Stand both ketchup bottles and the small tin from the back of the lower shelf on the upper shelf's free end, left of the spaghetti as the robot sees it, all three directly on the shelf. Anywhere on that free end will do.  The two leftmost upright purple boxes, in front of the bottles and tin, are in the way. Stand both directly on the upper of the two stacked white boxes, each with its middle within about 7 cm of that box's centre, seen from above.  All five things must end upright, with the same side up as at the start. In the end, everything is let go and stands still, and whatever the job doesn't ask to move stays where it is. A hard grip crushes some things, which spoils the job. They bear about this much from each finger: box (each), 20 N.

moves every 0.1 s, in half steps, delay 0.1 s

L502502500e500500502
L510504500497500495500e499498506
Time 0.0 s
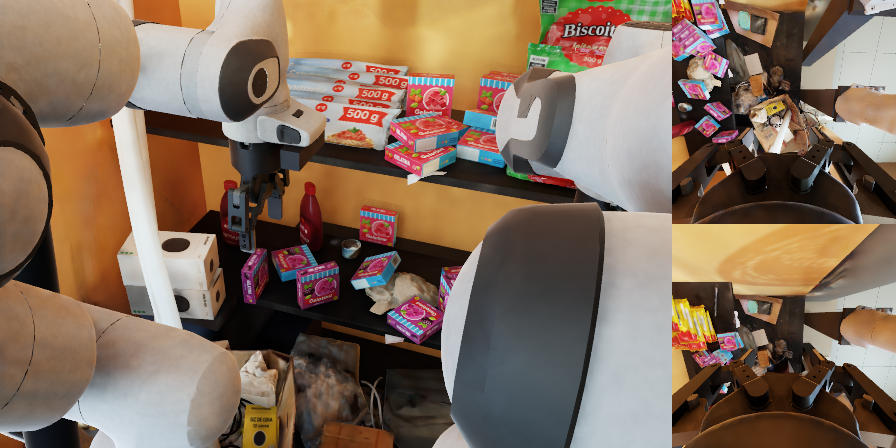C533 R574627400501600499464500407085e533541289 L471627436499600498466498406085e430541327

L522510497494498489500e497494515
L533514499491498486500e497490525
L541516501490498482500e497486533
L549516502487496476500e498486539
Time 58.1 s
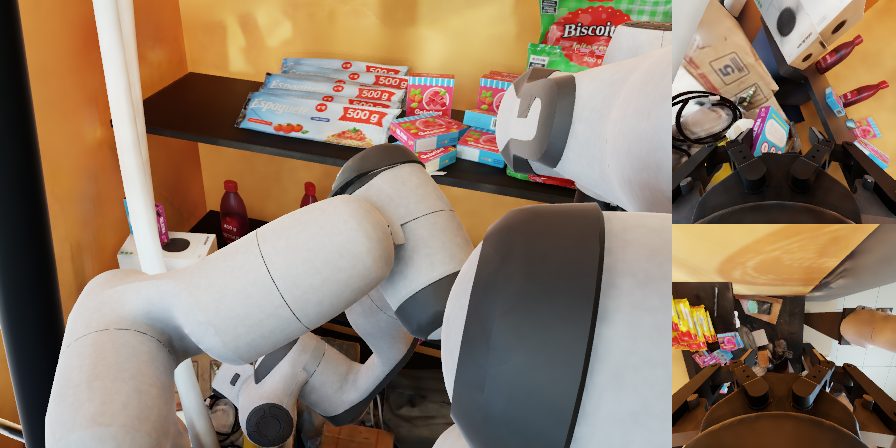C533 R574627400501600499464500407085e533541289 L461727469485552584550431551084e517594387

L509494484507494486500
L511494485507494486500
L508496490507496484500
L494498491507494486500
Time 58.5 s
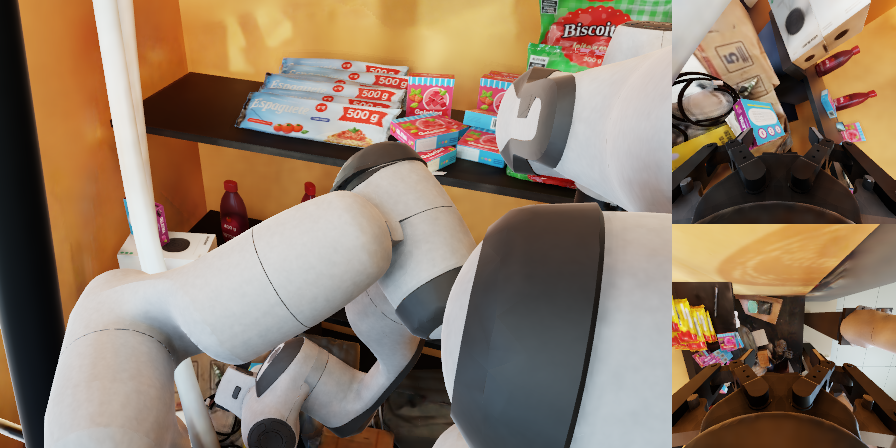C533 R574627400501600499464500407085e533541289 L465726466488549587538422549084e517592386

L490498492507494486500
L492502493505492487500
L492502493505492487500
L492500493505494487500
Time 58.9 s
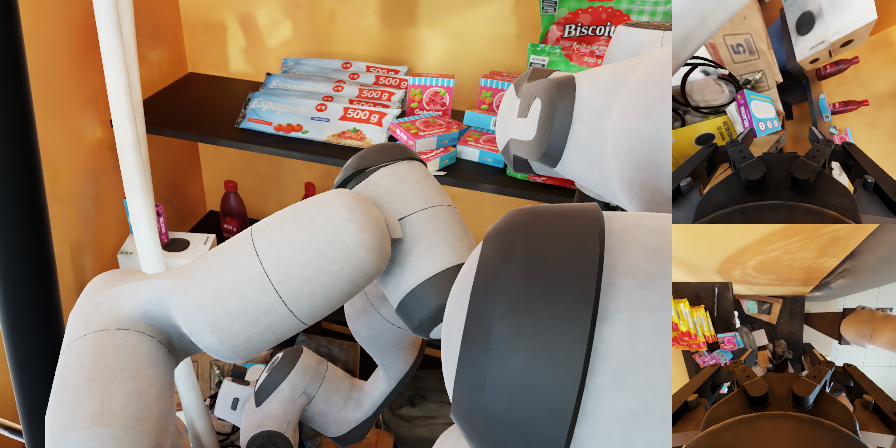C533 R574627400501600499464500407085e533541289 L465726464490546588528416547084e517592386

L494500493505494487500
L494500493505494485500
L494502493505494485500
L492502491505494487500
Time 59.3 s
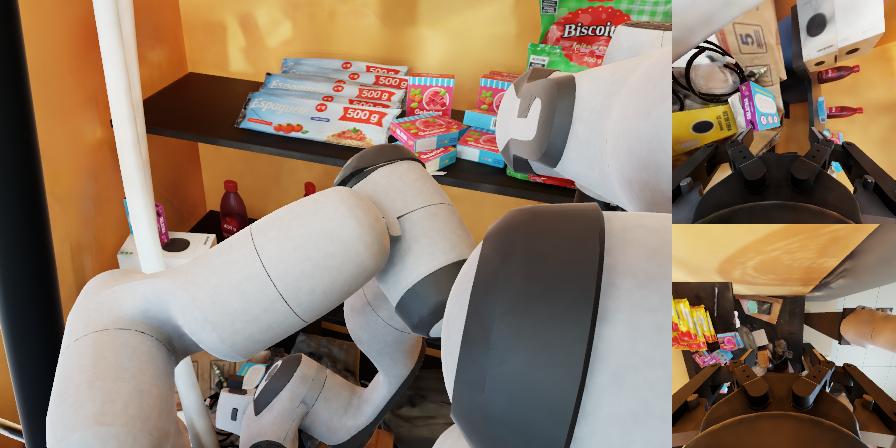C533 R574627400501600499464500407085e533541289 L467727463493544589514412545084e517592386

L490502492505494487500
L492502493505494485500
L492504493505494485500
L492504493505494487500
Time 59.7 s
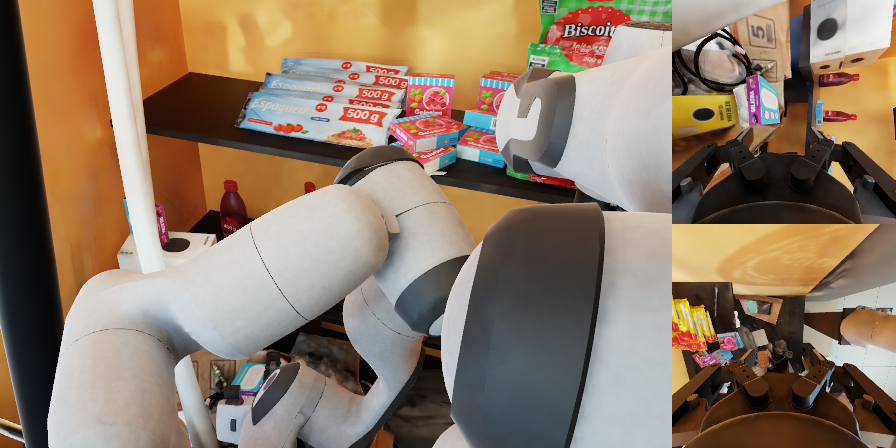C533 R574627400501600499464500407085e533541289 L468727461495542591501409542084e517593387

L491502496503498493500
L487502499
L486500503
L488500503
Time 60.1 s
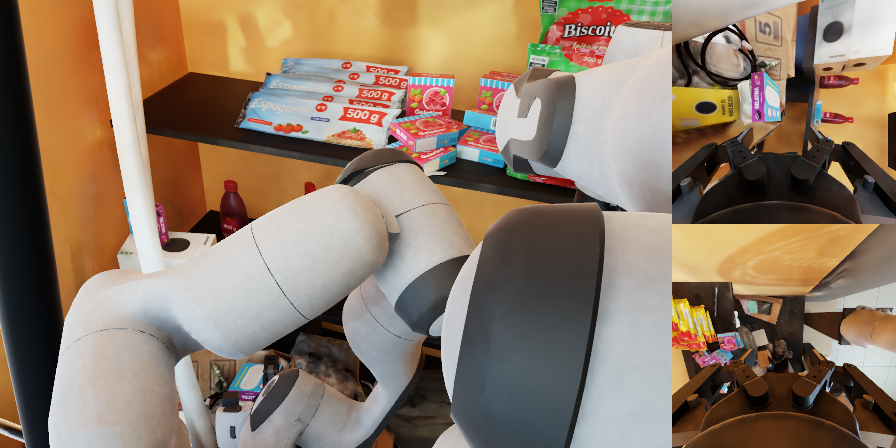C533 R574627400501600499464500407085e533541289 L468727460496541591497409541084e517594388

L488500503
L488500503
L490500502
L496500501
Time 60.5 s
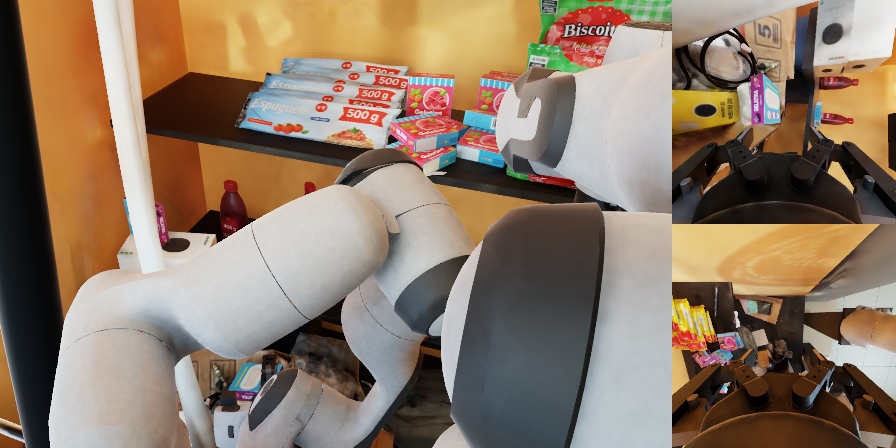C533 R574627400501600499464500407085e533541289 L467727461495541591498409541084e517594388

hold
hold
L497510497509498496485
L499520494516496490485
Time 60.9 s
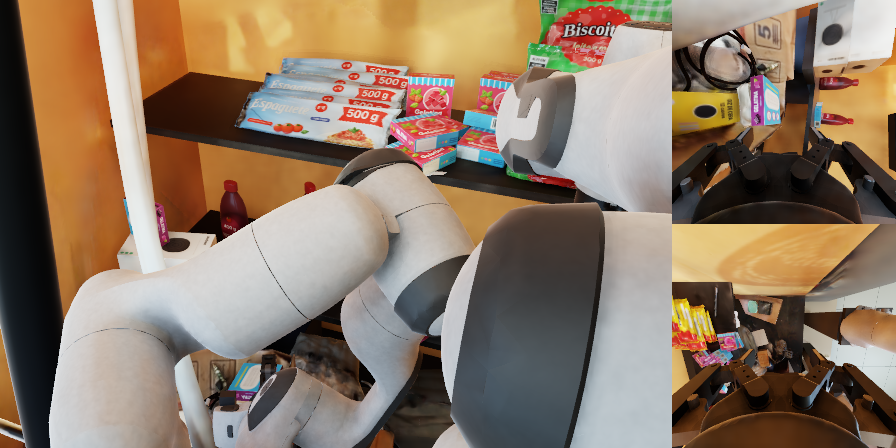C533 R574627400501600499464500407085e533541289 L466727461495539592496408539081e517596388

L500522492511496496489
L499518494507496496473
L500506502509496494476
L500514498511498494479
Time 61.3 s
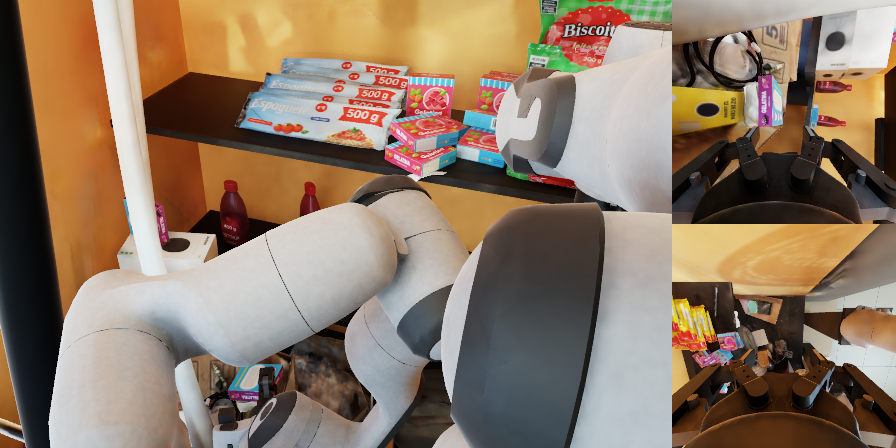C533 R574627400501600499464500407085e533541289 L466731460495532595491406531058e519603387

L497514495507498496488
L499510496505498497500
L502508500507496494500
L500514498509498494500
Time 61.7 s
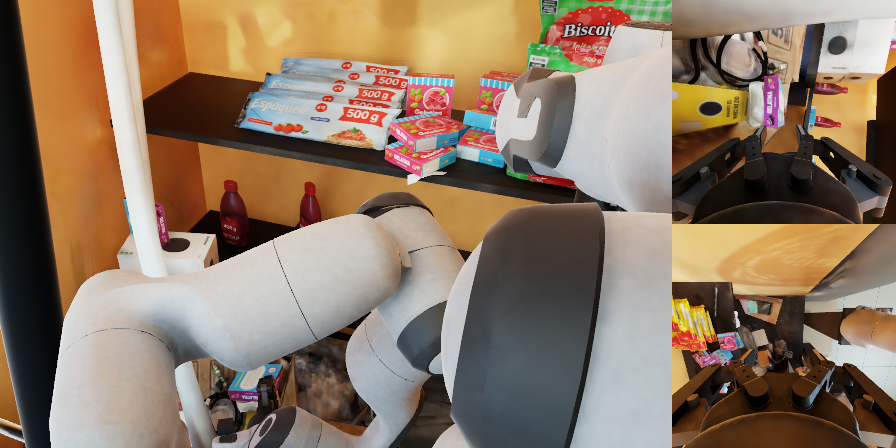C533 R574627400501600499464500407085e533541289 L466733459495527596487404526046e519608387

L497516497509498496500
L497508497505498497500
hold
hold
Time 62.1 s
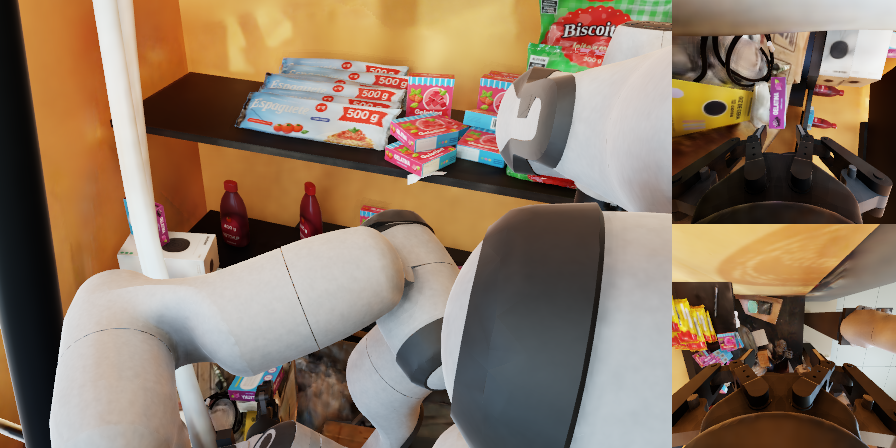C533 R574627400501600499464500407085e533541289 L466735459495524597484404522046e520612387

hold
hold
hold
hold
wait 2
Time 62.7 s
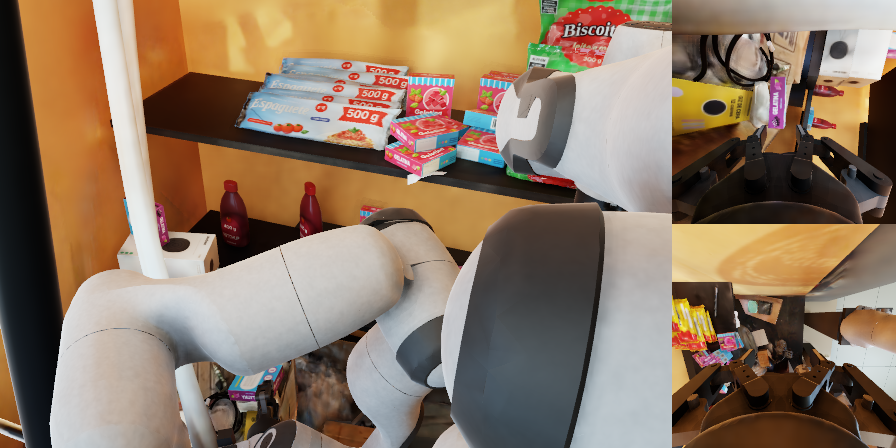C533 R574627400501600499464500407085e533541289 L466735459494524597484404522046e520612387

L499502506
L497506513
L494508522
L492510522
L495508513
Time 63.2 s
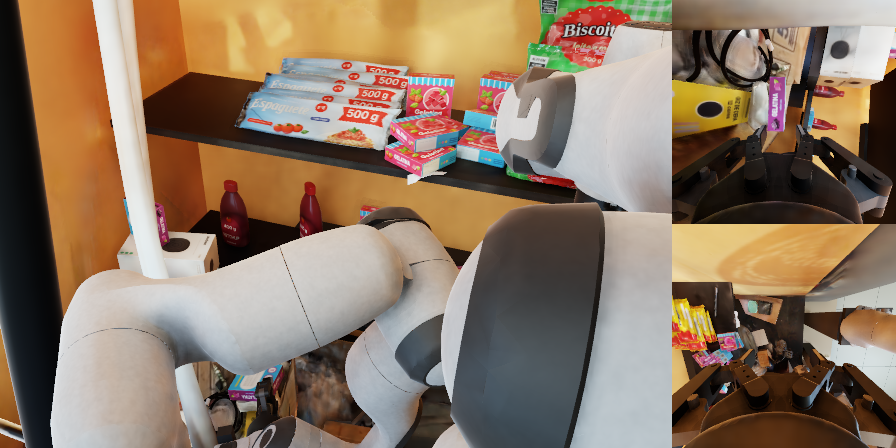C533 R574627400501600499464500407085e533541289 L465736461494523597484404522046e519613388

L500506510
L501506514
L499506516
L498506519
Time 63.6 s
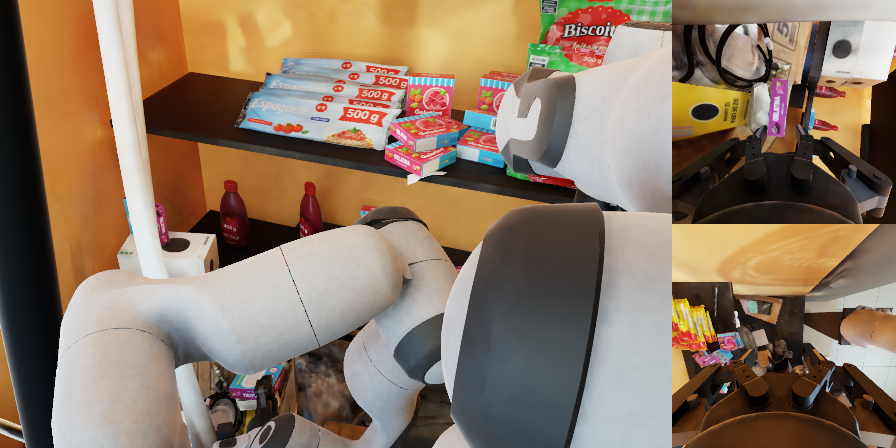C533 R574627400501600499464500407085e533541289 L465736463494524597484404522046e519613390

L498506519
L498506511
L499504504
L500504502
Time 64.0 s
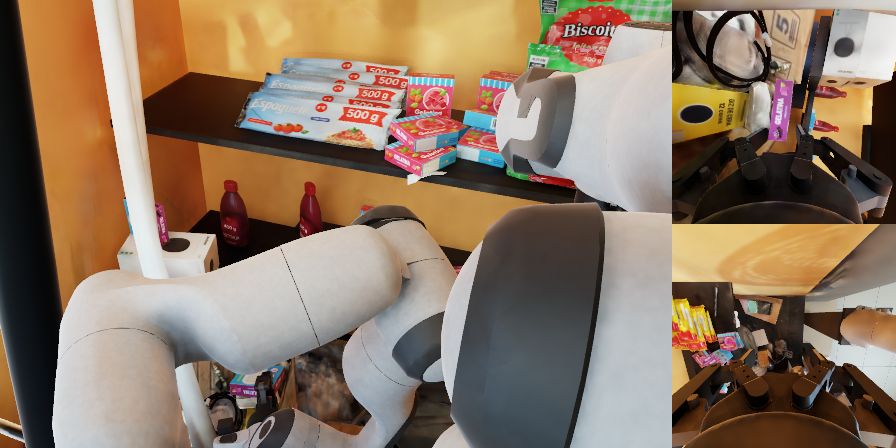C533 R574627400501600499464500407085e533541289 L465736465494524597484404522046e518614391

hold
hold
hold
hold
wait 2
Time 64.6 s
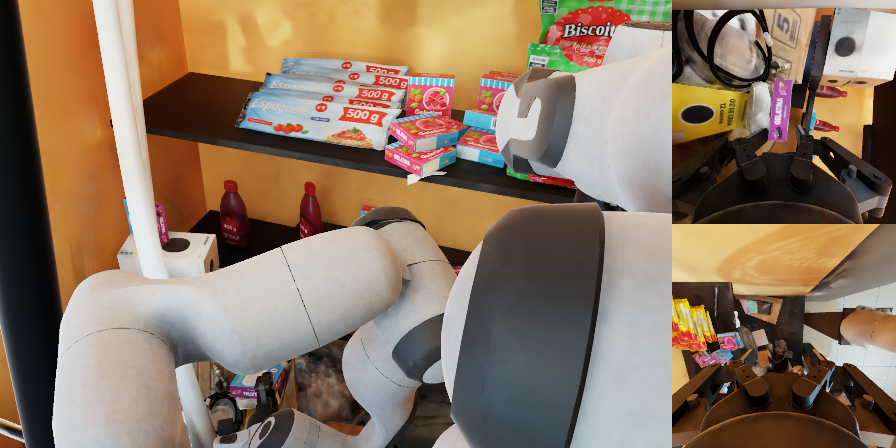C533 R574627400501600499464500407085e533541289 L465737466494524597484404522046e518614391

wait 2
L498498500
L498494500498500500500
L498492500
L498490500496500499500
L500490500
L498490500496500501500
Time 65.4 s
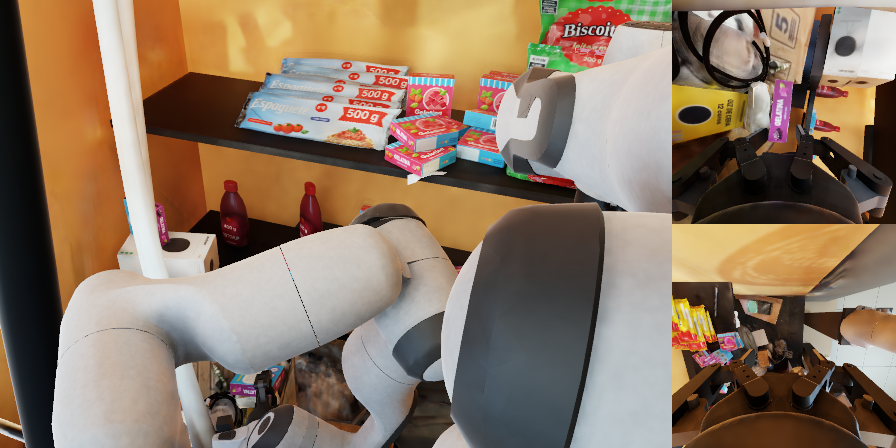C533 R574627400501600499464500407085e533541289 L464736466495525597484404524046e518613391

L500490500
L500490500496500501500
L500492500
L500496500
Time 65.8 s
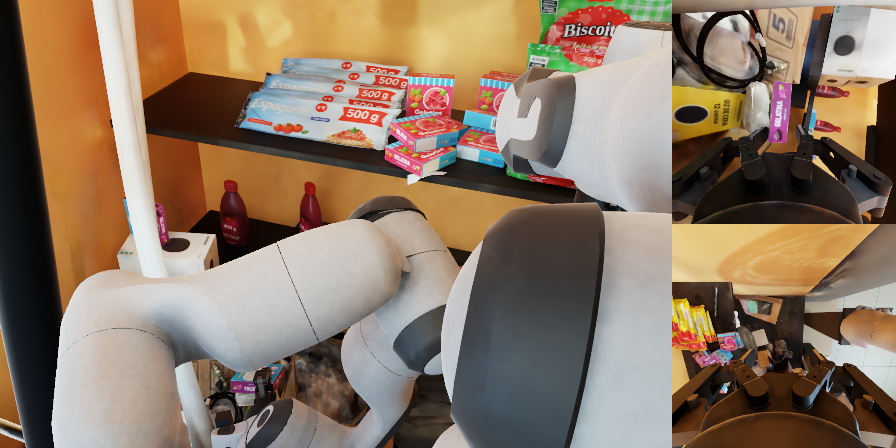C533 R574627400501600499464500407085e533541289 L464734466495528596485405527046e518610391

hold
hold
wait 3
L500500500500500500485
L500500500500500500485
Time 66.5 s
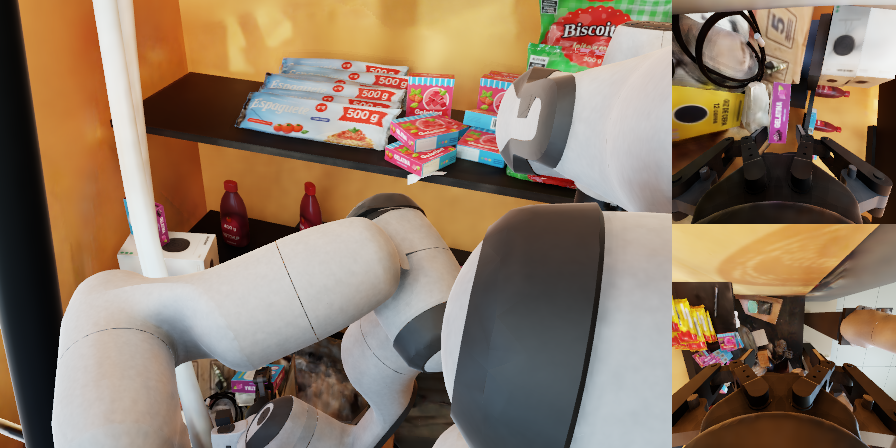C533 R574627400501600499464500407085e533541289 L464734466495528596485405527042e518610391

L500500500500500500489
hold
hold
hold
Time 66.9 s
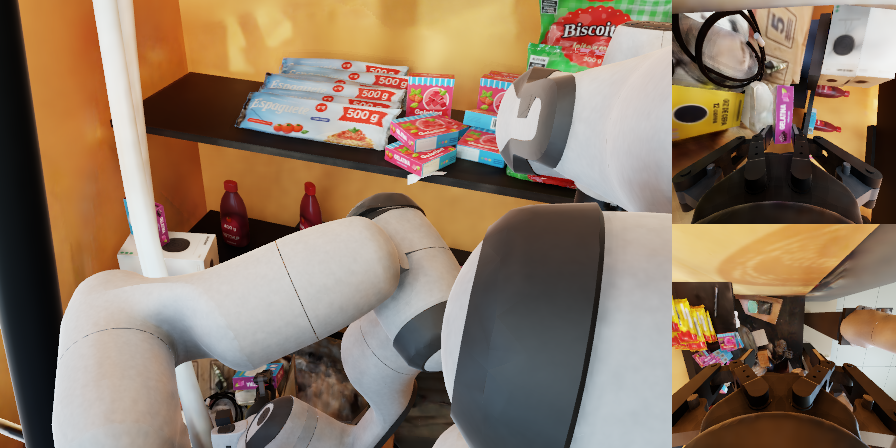C533 R574627400501600499464500407085e533541289 L464734466495528596485405526031e518609391

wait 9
L500500502492500502500
L500500502486502503500
L499496504482504504500
L499496504483506506500
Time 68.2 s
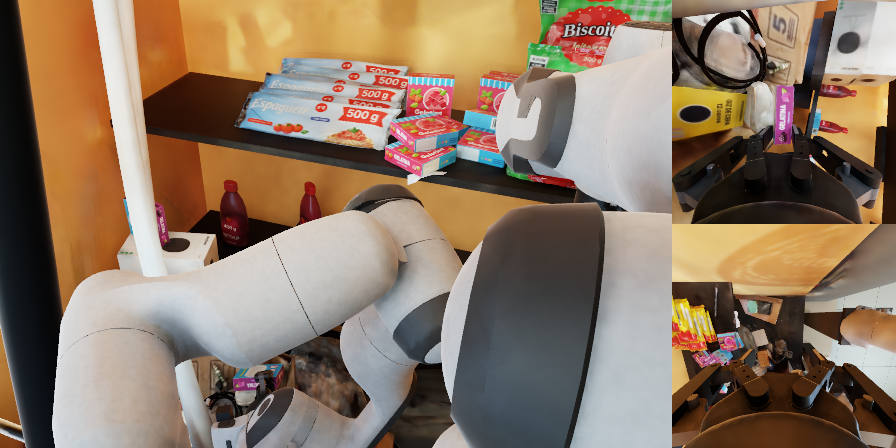C533 R574627400501600499464500407085e533541289 L464734467495536593487407535031e517606392

L500500500483504506500
L502500502484504503500
L502500502486504503500
L498500500490502502500
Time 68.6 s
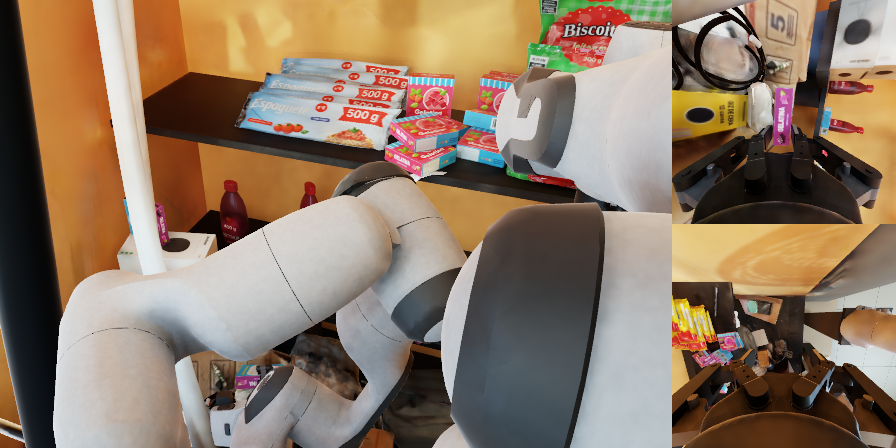C533 R574627400501600499464500407085e533541289 L465735467497545589491411545031e516601393

hold
hold
hold
hold
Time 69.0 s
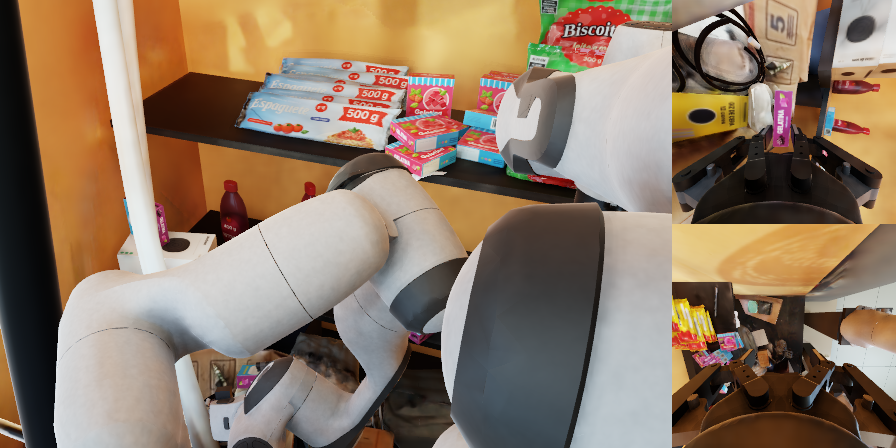C533 R574627400501600499464500407085e533541289 L464735467497548588492412547031e515599394

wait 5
L500500500497502503500
L500500502495504507500
L501498504493504508500
L503498503495504507500
L502500502497502505493
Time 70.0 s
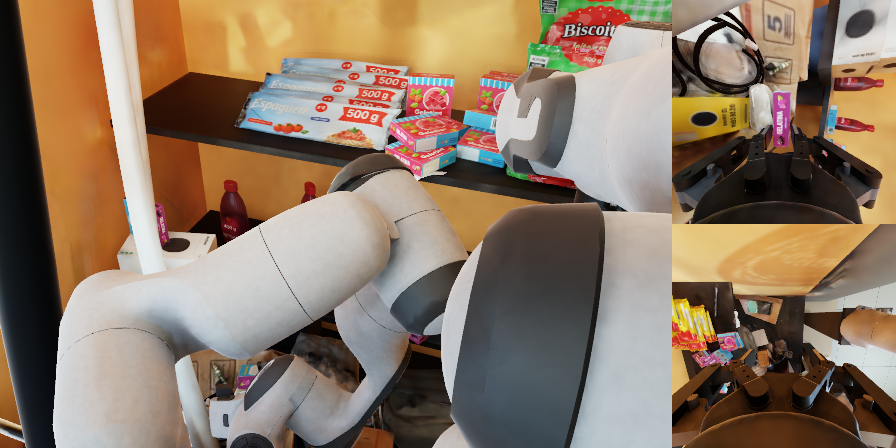C533 R574627400501600499464500407085e533541289 L464735467497550586497414550031e515599394

L502500502498502502493
L502500502498500502493
hold
hold
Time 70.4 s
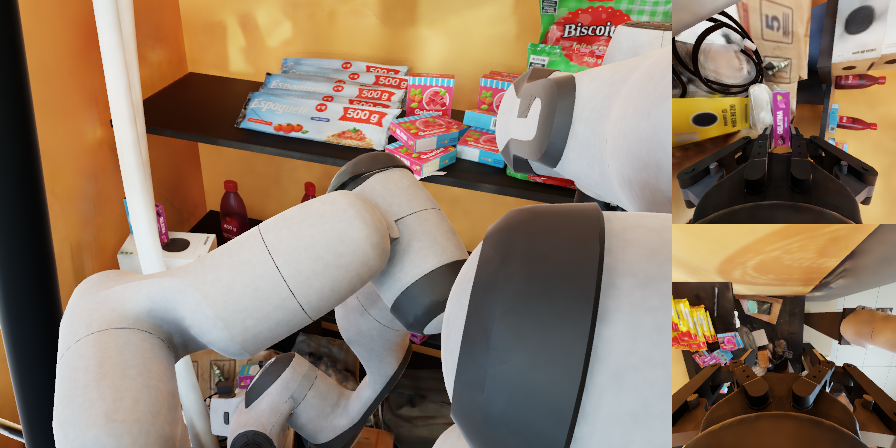C533 R574627400501600499464500407085e533541289 L465735467497551586498414551024e515598393

hold
hold
hold
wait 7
L500500498510500500500
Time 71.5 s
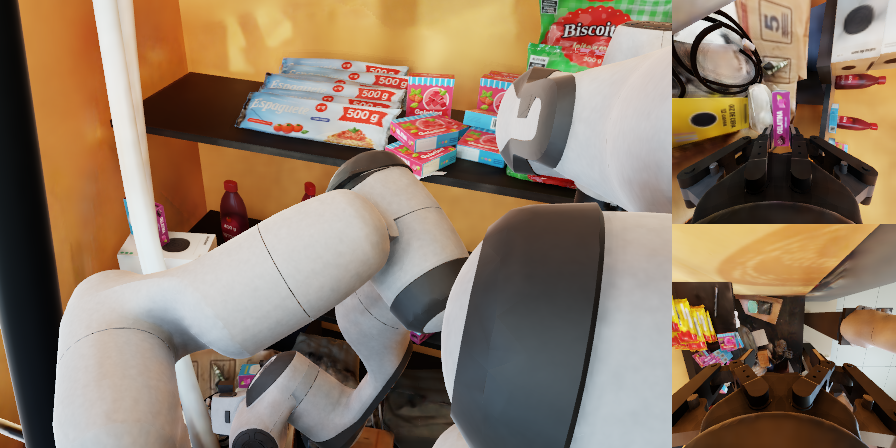C533 R574627400501600499464500407085e533541289 L465735467496551586499414551024e516599393

L499500496520500500500
L500500490527502500500
L501502485525502501500
L501496484521500502500
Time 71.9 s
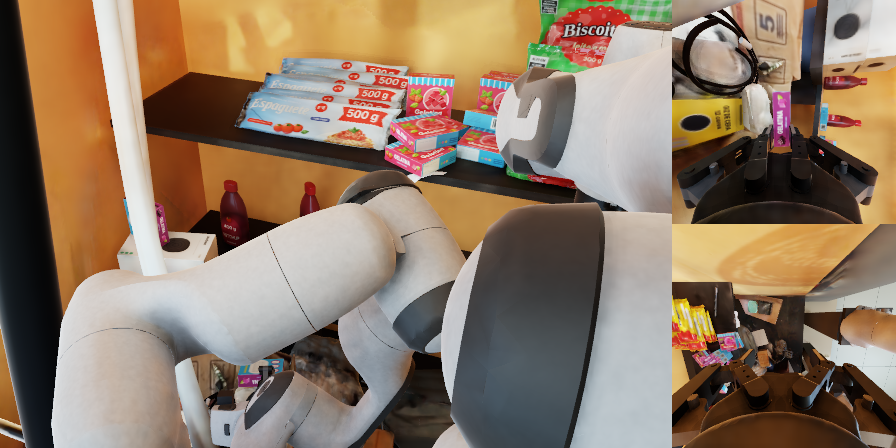C533 R574627400501600499464500407085e533541289 L465734467497537593499407537024e518605391

L501492484518500500500
L500484482512500499500
L502480481508502500500
L500474482
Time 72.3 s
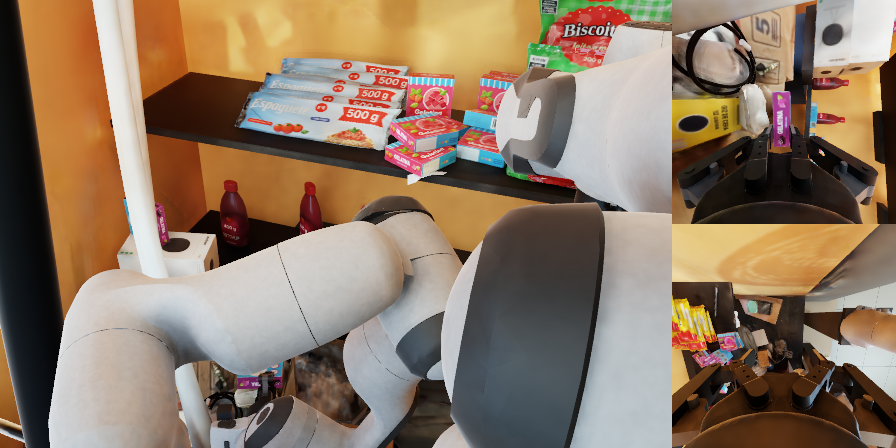C533 R574627400501600499464500407085e533541289 L464732464496528596500404528024e519608387

L502470483
L501470485
L502470491
L501482494
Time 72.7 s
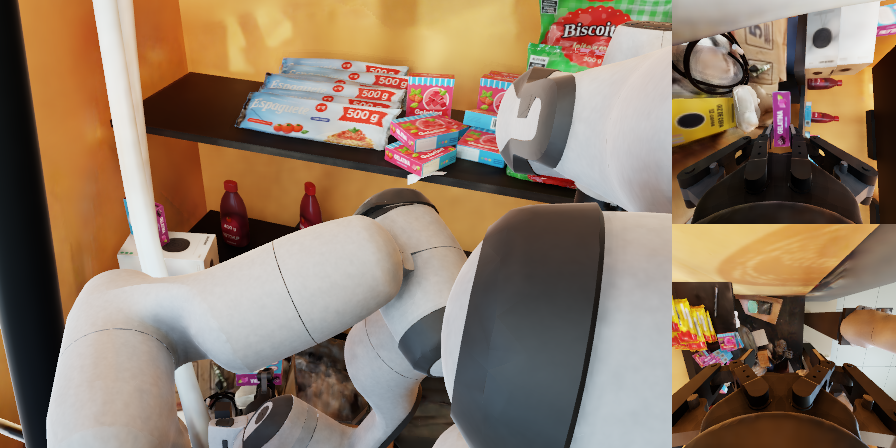C533 R574627400501600499464500407085e533541289 L465727462496527596499404527024e520605385

L501494496
L501500496
L501500496
L499500496
L499500496
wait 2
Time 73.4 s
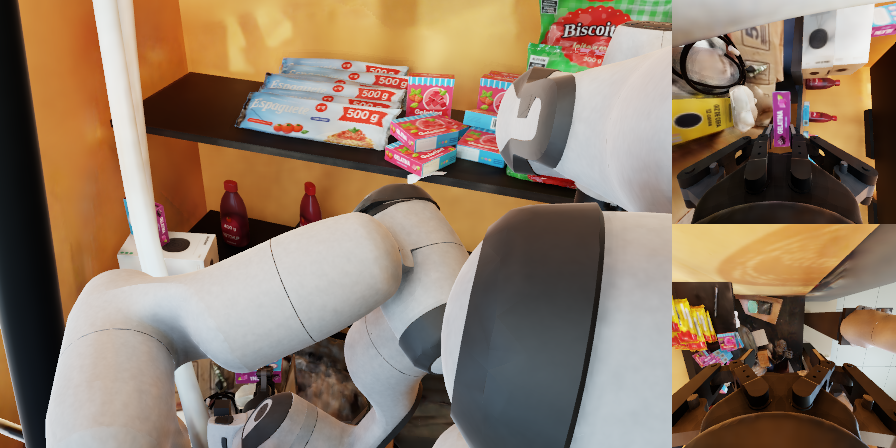C533 R574627400501600499464500407085e533541289 L465726462497527596500404527024e520603384

hold
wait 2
L487488515503506493500
L474476530504514489500
L452452545502518481500
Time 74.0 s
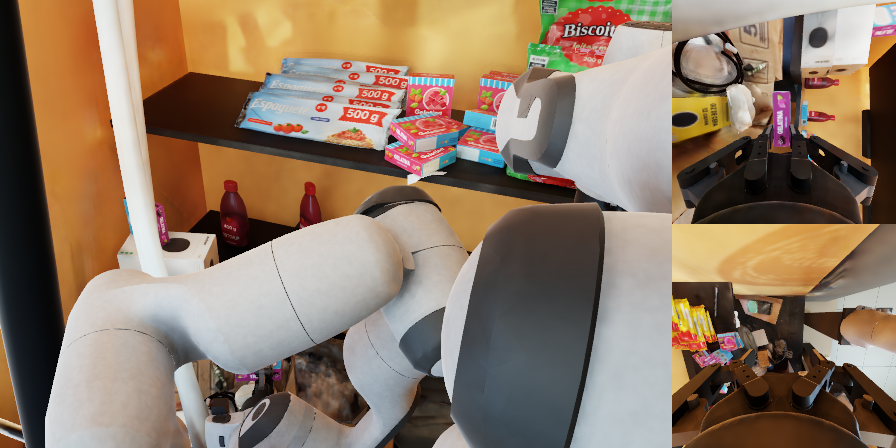C533 R574627400501600499464500407085e533541289 L464724463501526597497403526024e520604384

L447436548500516471500
L451418539497508468500
L455412528493502467500
L470408513491492467500
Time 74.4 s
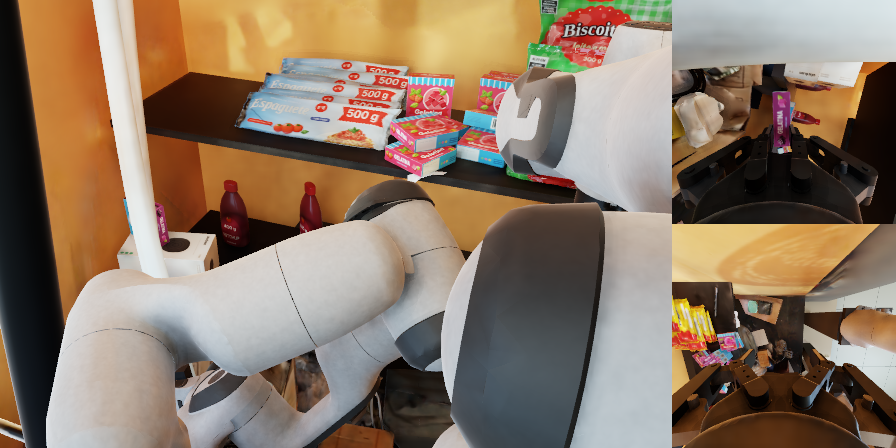C533 R574627400501600499464500407085e533541289 L452708473515524596476407527024e518600388

L477406505491488467500
L483412496491484469500e486406456
L484414493492482471500e486414435
L490420490492480473500
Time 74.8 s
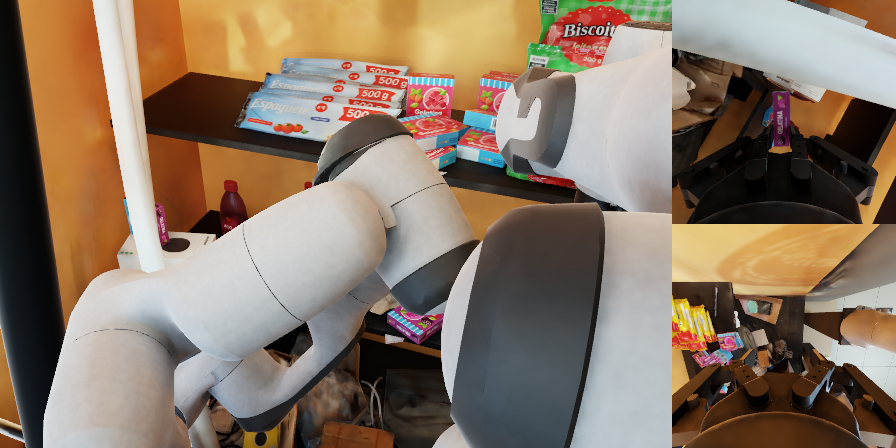C533 R574627400501600499464500407085e533541289 L447691474510526596454416527024e513583386

L492422491494478473500
L482424500498476472500e454410447
L483430506498478474500e462434439
L494440510501478475500
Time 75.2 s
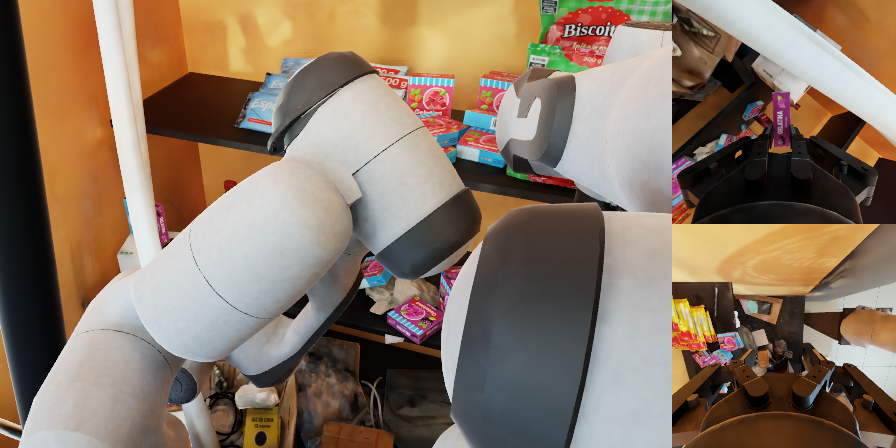C533 R574627400501600499464500407085e533541289 L444674473500527596433428519024e505564374

L494444511503476475500
L487452525509474477500e473468481
L487460534512474481500e492492491
L497480544515474484500
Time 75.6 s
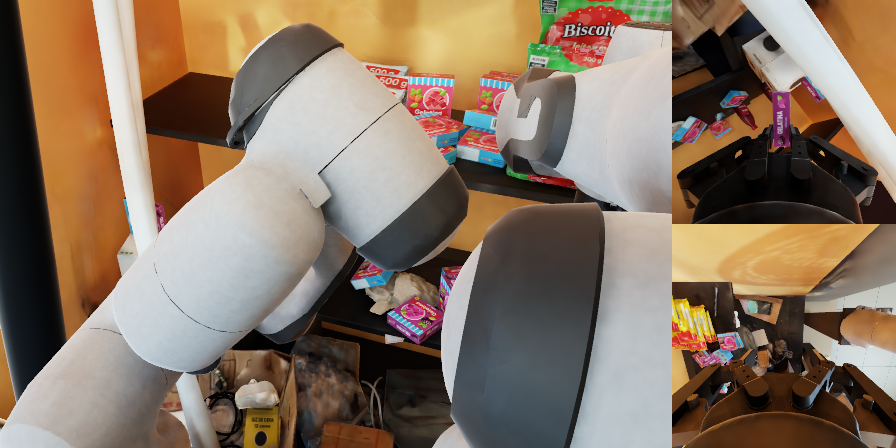C533 R574627400501600499464500407085e533541289 L442663477487523597419442503024e500557366

L499490551517472486500
L493502561520472489500
L492510565523474493500
L493512563523476491500
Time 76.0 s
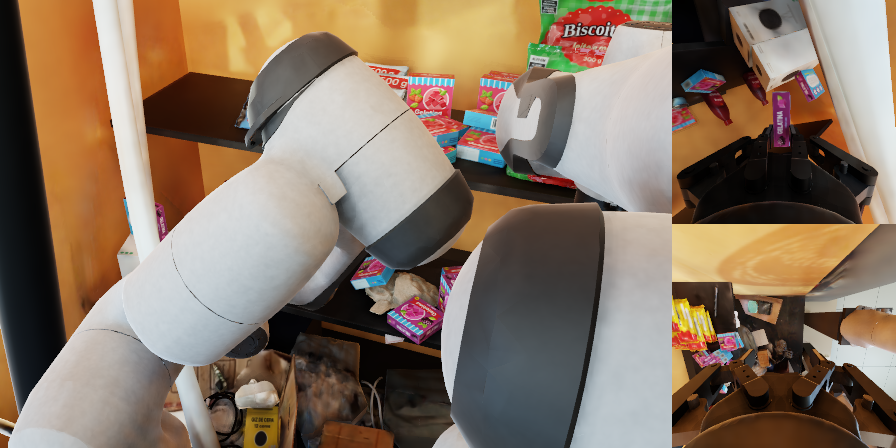C533 R574627400501600499464500407085e533541289 L441660489470510595415452478024e503561372

L490512559522476489500
L482504551521476483500
L477502544520478479500
L474502532517482476500
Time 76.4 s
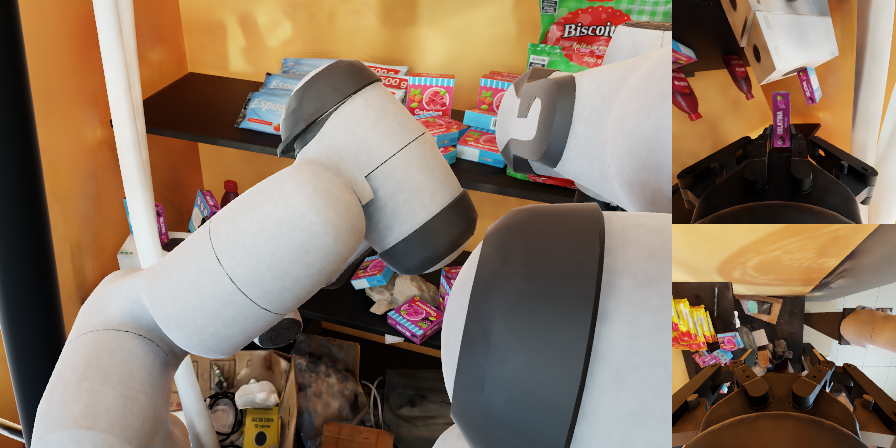C533 R574627400501600499464500407085e533541289 L438661501453498588416471454024e507570384

L471500525515486474500
L480500511507492484500
L483504508507494486500
L487508507508494482500
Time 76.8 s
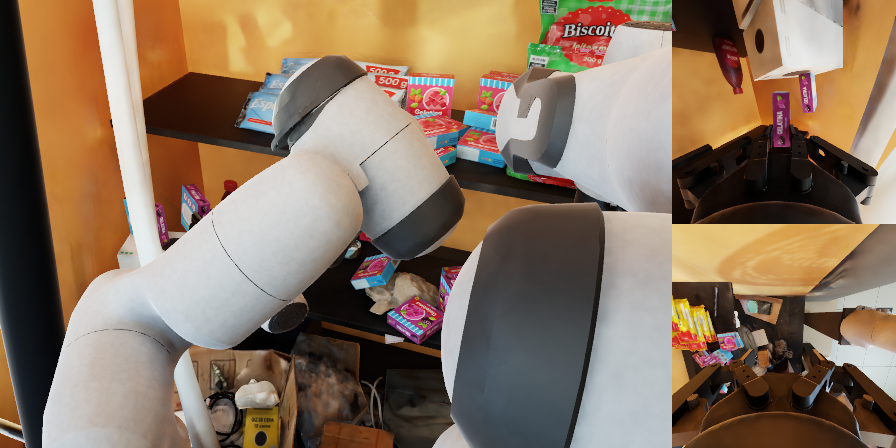C533 R574627400501600499464500407085e533541289 L433661505446498584417487446024e505571390

L480510511509492484500
L483506508504494491500
L495510503501498496500
L500514500501498496500
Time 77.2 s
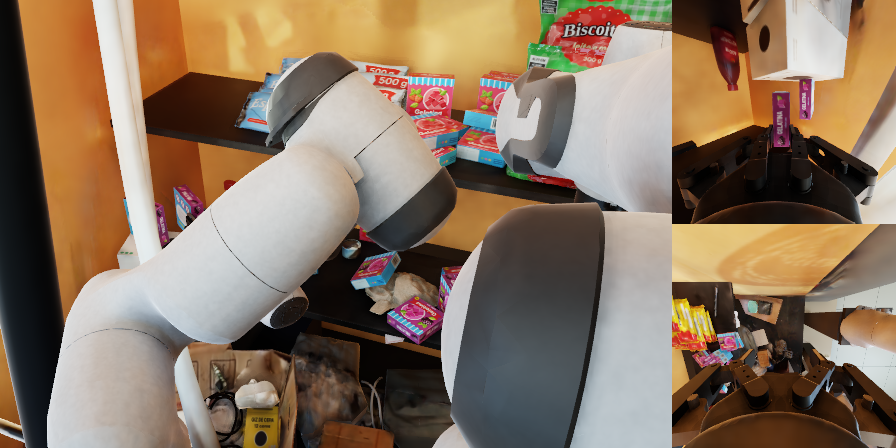C533 R574627400501600499464500407085e533541289 L431662506443499582418497443024e504571393

L496516501
L493516506502498498500
L495516505
L497508503
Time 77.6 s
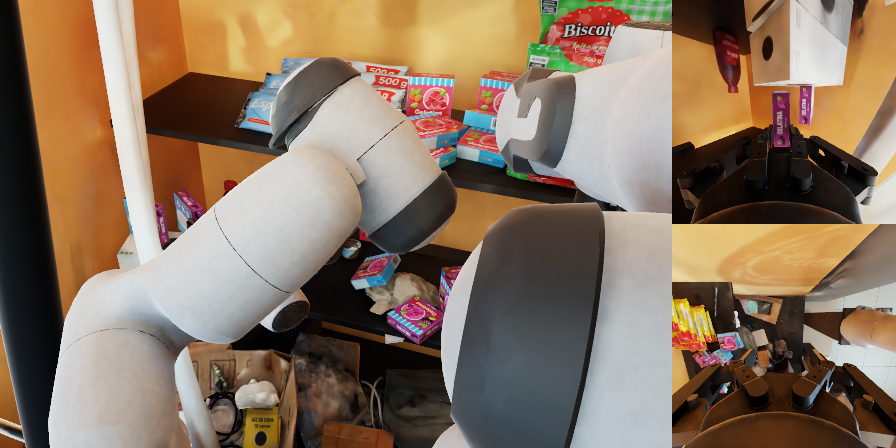C533 R574627400501600499464500407085e533541289 L430665506442499582418499442024e504573394

hold
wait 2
L498504500
L498508500
L498512500
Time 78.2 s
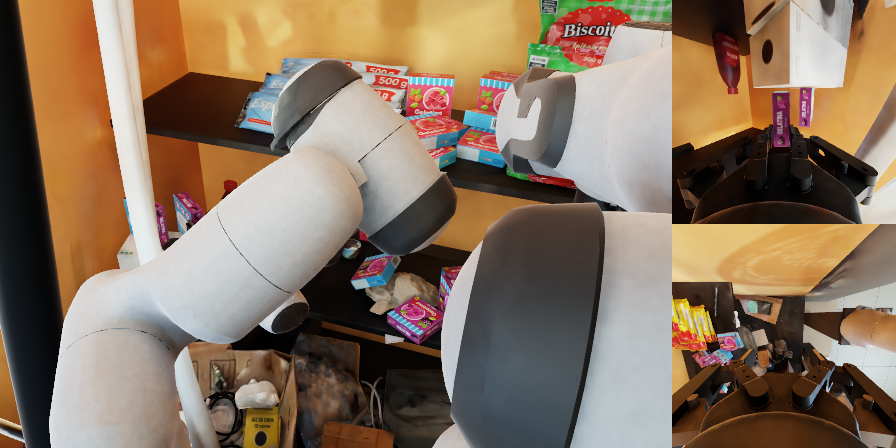C533 R574627400501600499464500407085e533541289 L430666506442500581419499442024e504574395

L500512502
L500508500
L500506500
L500504500
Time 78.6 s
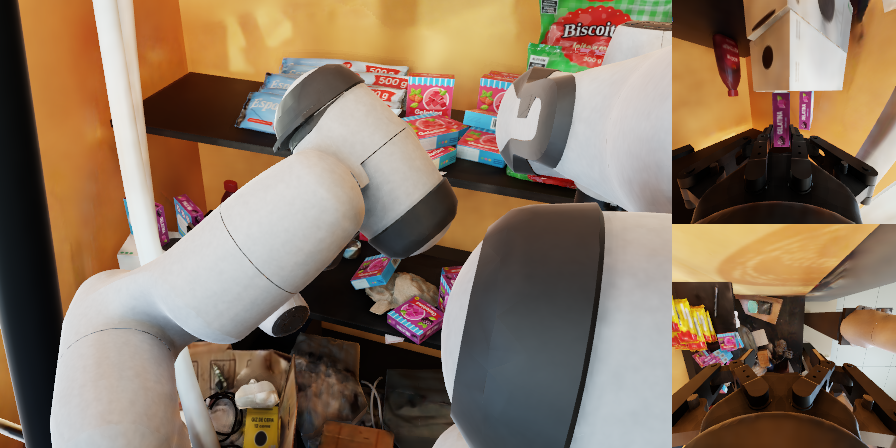C533 R574627400501600499464500407085e533541289 L430667506442499581419499442024e505575395

L500504500
L498504500
L498504500
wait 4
L500502500502500498530
L500502500502500498530
L502502500500500500527
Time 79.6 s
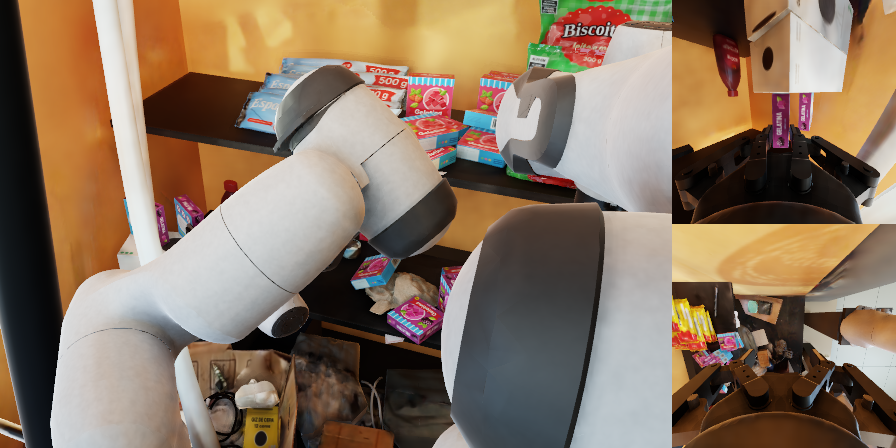C533 R574627400501600499464500407085e533541289 L430669506442500581419500442035e505575396

L502496502500500502518
L516496488504494499510
L530496477508486498500
L544500478510478500500
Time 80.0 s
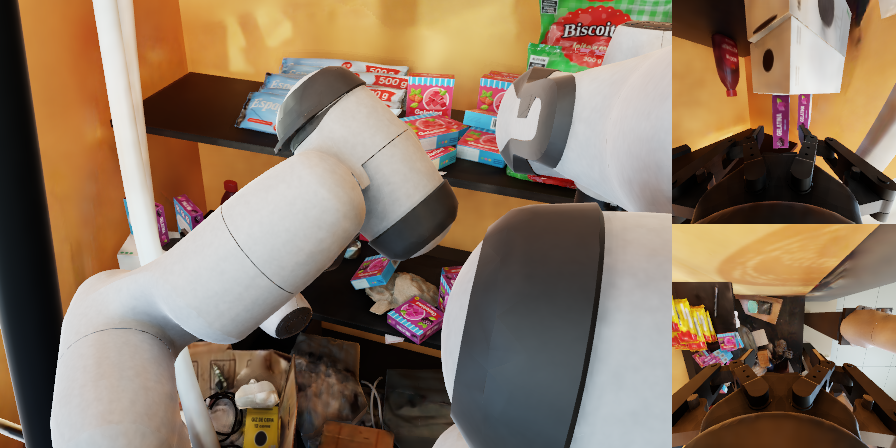C533 R574627400501600499464500407085e533541289 L432668504438498579421502438054e506576395

L540502487512474499500
L518502498508482500500
L513502501508484500500
L512502497510482500500
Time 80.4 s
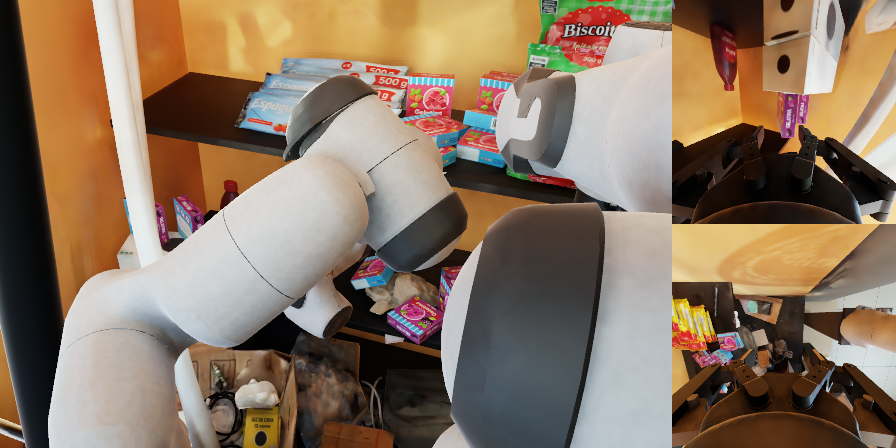C533 R574627400501600499464500407085e533541289 L438668503429493570430507429054e507577393

L525504501509482502500
L516504501504490501500
L506502499504490501500
L506498501506488501500
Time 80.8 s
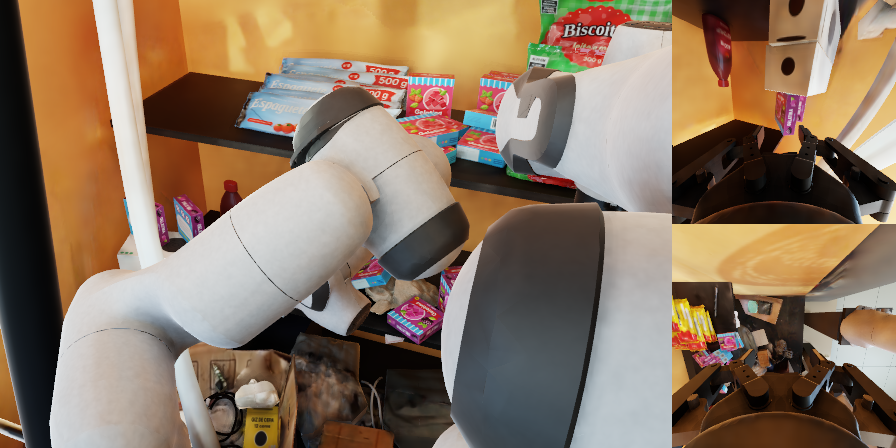C533 R574627400501600499464500407085e533541289 L441669502422489561438511422054e509581394

L515500505506488501500
L517504502506488501500
L510502500504488501500
L504502501502494502500
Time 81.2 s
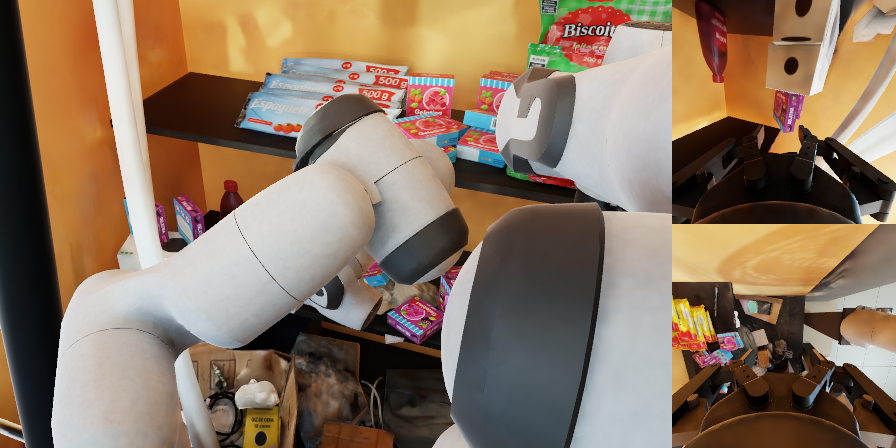C533 R574627400501600499464500407085e533541289 L444669503417486553445514418054e509583396

hold
hold
hold
hold
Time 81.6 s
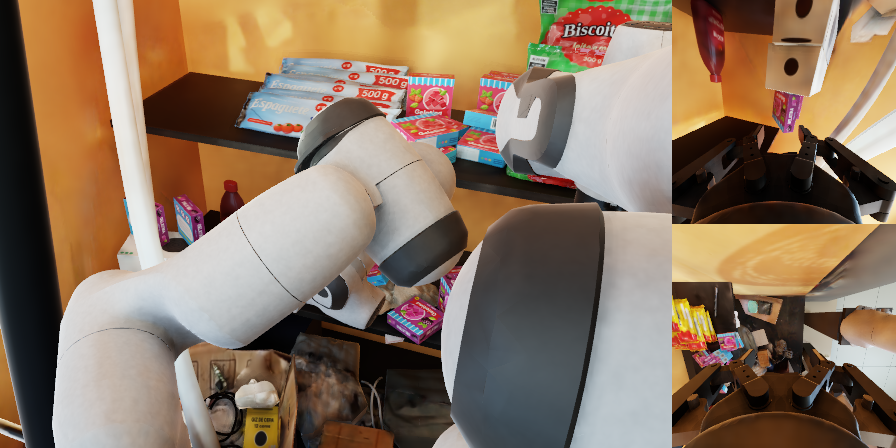C533 R574627400501600499464500407085e533541289 L444670503416486553445514418054e509584396

L500500498e500498500
L497502495501498496500e500498498
L493508487503494493500e500498498
L489514480502490489500e502500498
L489520476503486487500e502502498
L487526470506484482500e503504497
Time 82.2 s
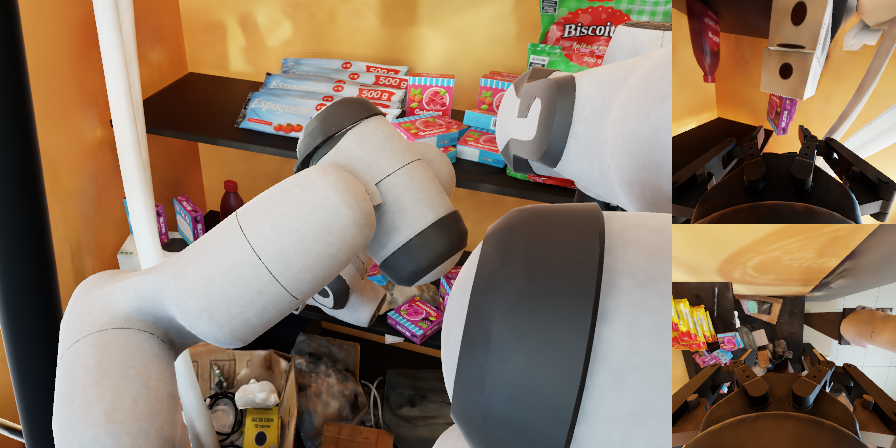C533 R574627400501600499464500407085e533541289 L442673499412491547452520415054e509584396

L487530468508482480500e503504497
L487536466509480477500e505506495
L488540462511478475500e507508494
L494544460511478475500e507508492
